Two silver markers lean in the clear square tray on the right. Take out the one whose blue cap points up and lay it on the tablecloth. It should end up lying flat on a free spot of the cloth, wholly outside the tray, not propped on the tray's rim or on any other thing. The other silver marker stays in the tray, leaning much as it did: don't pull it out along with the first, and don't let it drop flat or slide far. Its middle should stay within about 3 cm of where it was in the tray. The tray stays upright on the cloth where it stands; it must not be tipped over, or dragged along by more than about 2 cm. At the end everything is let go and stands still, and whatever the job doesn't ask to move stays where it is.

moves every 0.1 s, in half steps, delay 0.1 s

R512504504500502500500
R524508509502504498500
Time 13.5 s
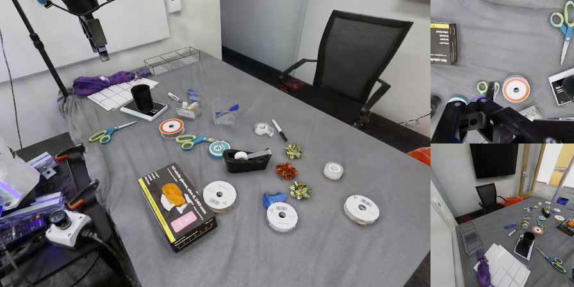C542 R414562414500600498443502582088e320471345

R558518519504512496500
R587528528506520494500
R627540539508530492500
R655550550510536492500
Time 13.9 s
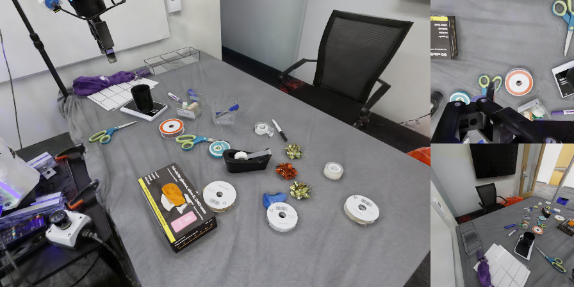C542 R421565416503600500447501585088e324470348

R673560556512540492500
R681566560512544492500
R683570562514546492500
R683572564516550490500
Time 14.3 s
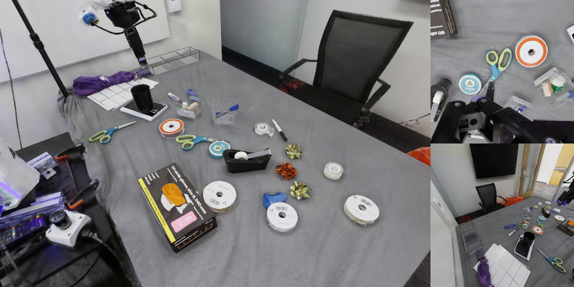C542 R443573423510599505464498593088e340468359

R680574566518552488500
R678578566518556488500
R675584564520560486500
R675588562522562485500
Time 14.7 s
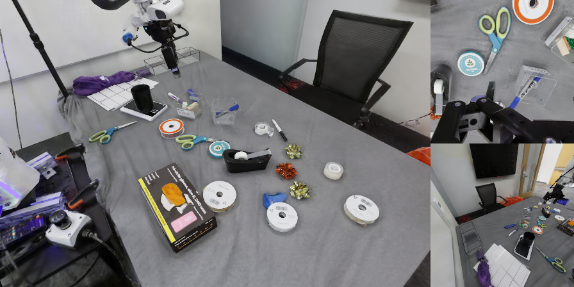C542 R467584431519598510488492599088e361471371

R669598556524568483500
R663604552525574479500
R637600543522570481500
R611592539518564480500
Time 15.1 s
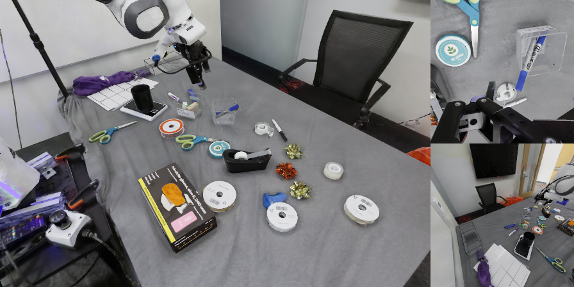C542 R488598438531594514521479595088e378481382

R579566530514548484500
R558540521510536486500
R538514513504520490500
R528498505502512494500
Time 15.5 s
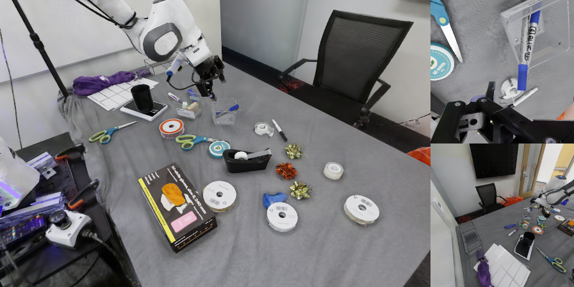C542 R498610441540591512541470586088e386490391

R520490502500506496500
R516488500
R512492498
R510494498
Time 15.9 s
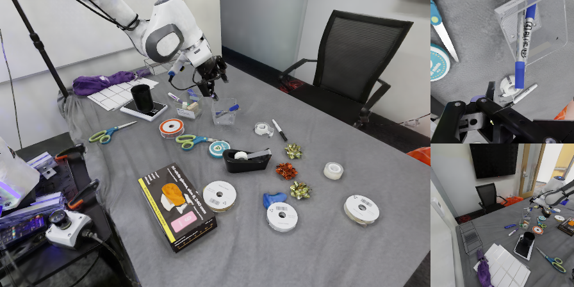C542 R500610442542590512544468584088e386491393

R508496500
R504498500
hold
hold
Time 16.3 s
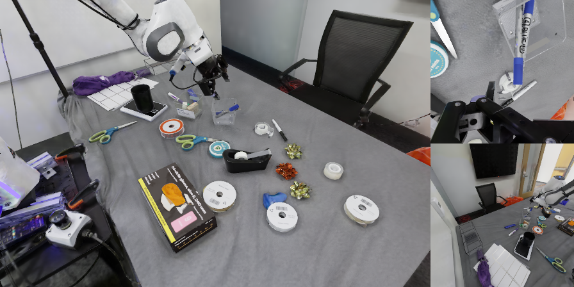C542 R501609442543589512544468584088e386491393

hold
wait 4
R506506496500500500493
R510512492500500500493
R526530487500500500473
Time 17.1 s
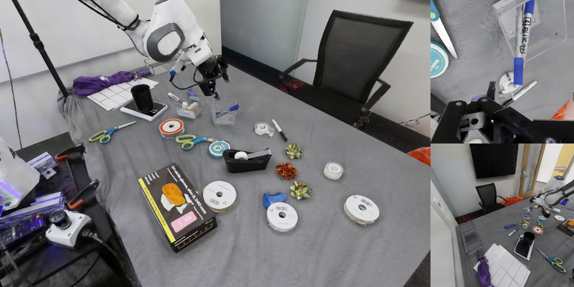C542 R501609442543590511544468584084e387492393

R538546483500500500479
R548560487500498500461
R552572495502498500471
R546566505504496498481
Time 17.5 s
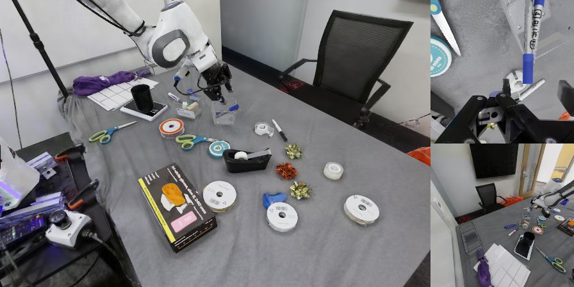C542 R505615439543590509546470584054e390496394

R540558513504496498491
R532542515504494498500
R526530517504494498500
R520516514506496498500
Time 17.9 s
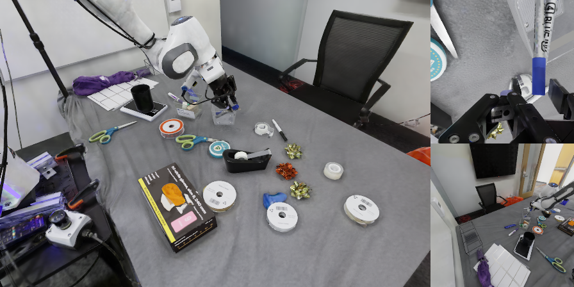C542 R509624438542590508546471584040e396502396

R514506512506496498500
R510502510506496498500
R506498508506496498500
R504498508506496498500
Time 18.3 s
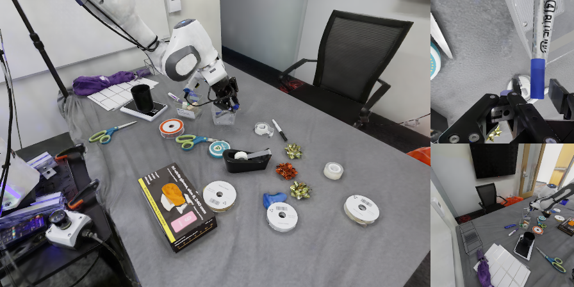C542 R511625439543590508545471584040e397505397

R502500506506496498500
R502500504506496500500
hold
hold
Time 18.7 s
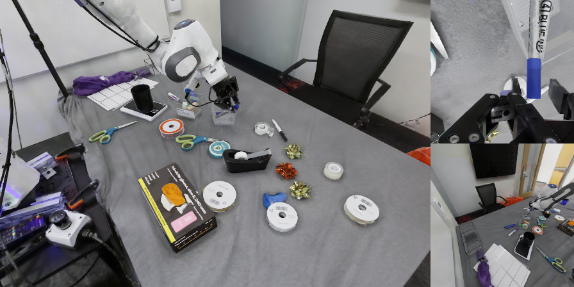C542 R512625440543590511544469584040e398505396

hold
hold
R496500502
hold
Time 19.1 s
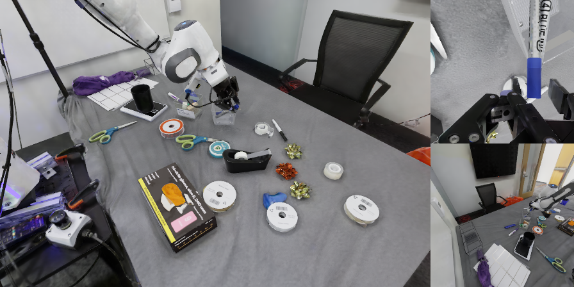C542 R512625440543590512544468584040e398505395

hold
hold
hold
R498500498498502500461
R498500498498502500461
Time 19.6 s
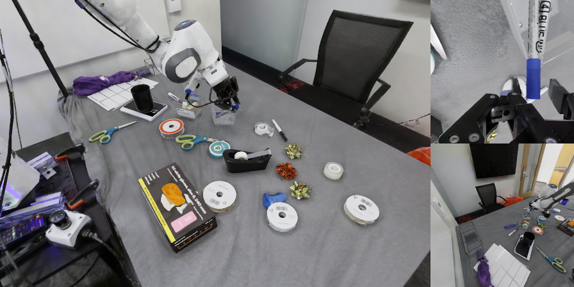C542 R512625440543590512543468584038e398505395

R498498498498502500463
R498498498498502500473
R498498496498502500483
R498498496500502500485
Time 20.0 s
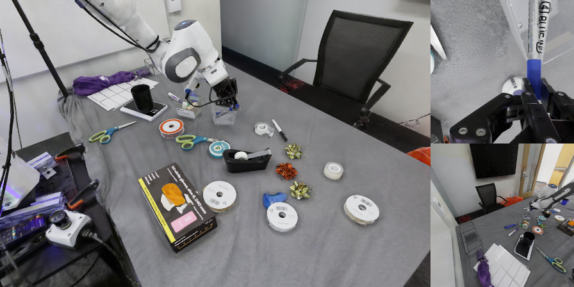C542 R512625440543590512543468584015e398505395

R500492496500502500485
R500486496500502500485
R502468494502502504490
R504452494502504506490
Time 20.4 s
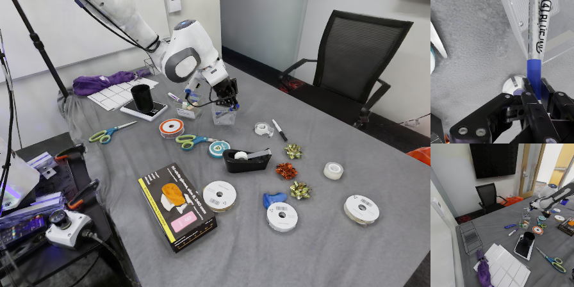C542 R512625440543589511543468584015e398504395

R506430488507508524490
R510412484513512542490
R514406482517514554490
R520404482519512556490
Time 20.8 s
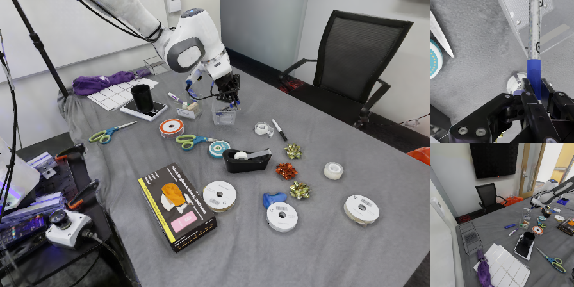C542 R512619438533594511552472580015e398502392

R520426488517508544490
R518450498513504532490
R514478506510500520490
R512496512506498512490
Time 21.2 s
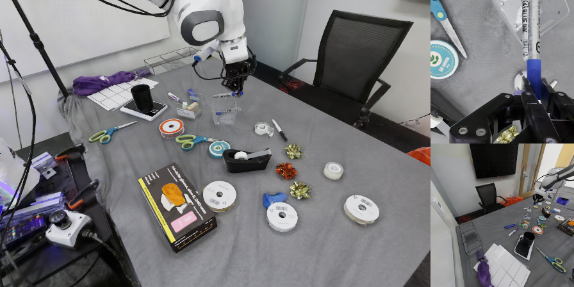C542 R514607434513598516563479575015e400501385

R512506512504496506490
R510506508
R510502506
R510496502
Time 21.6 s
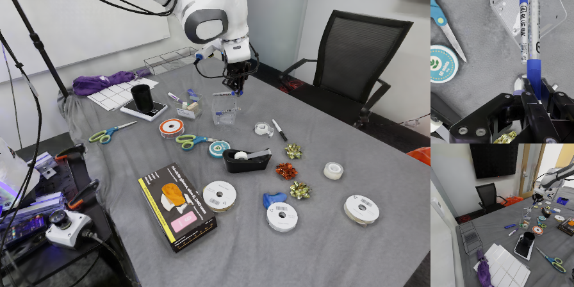C542 R514607435510598517564480575015e402503385

R510494500
R508496498
R504498498
hold
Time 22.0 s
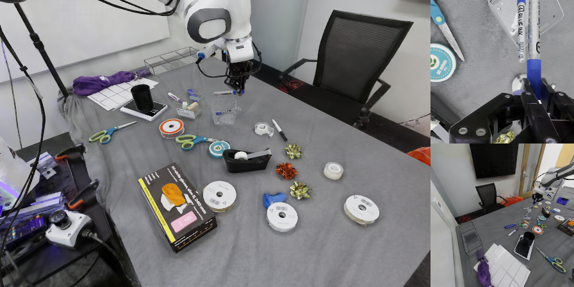C542 R515607435509598518563480575015e403504384

R498502502
R498502502
hold
hold
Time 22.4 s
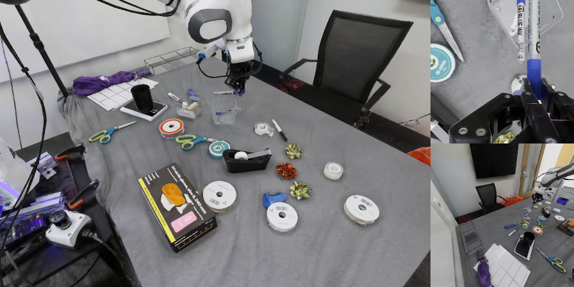C542 R515607436509598519563480575015e403504384

hold
R486500496
R474500493
R436500482
R403500474500500500490
R357496463502500504490
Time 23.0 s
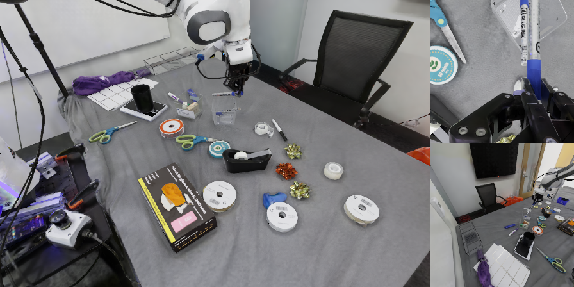C542 R513608435508598518563481575015e402502383

R321492454502500506490
R297492445502498510490
R283494439502498512490
R279500435504498514490
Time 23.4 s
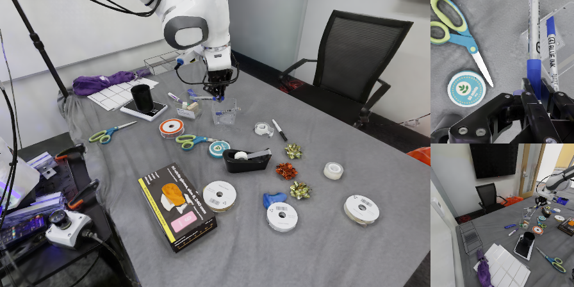C542 R493611432502598519563484576015e394492380

R282506433506498516490
R288518431506496520490
R294526431505496522490
R302542433505496526490
